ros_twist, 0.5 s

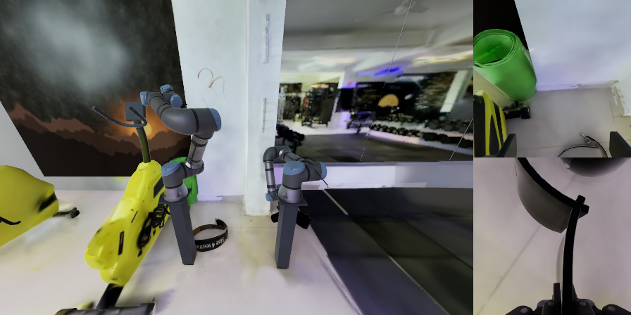R 330 -477 183, -17 -14 -97, -76 -60 22, 10. L 373 431 1078, 50 -1 -87, -4 -100 -1, 88. Camera -751 -82 1202, 94 5 -34, 5 -100 -2

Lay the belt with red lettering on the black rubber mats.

right_twist: {linear: {x: 0.007, y: -0.009, z: -0.007}, angular: {x: 0.00, y: 0.00, z: 0.00}}
right_gripper: {position: 0.000}
left_twist: {linear: {x: 0.000, y: 0.000, z: 0.000}, angular: {x: 0.00, y: 0.00, z: 0.00}}
left_gripper: {position: 0.088}
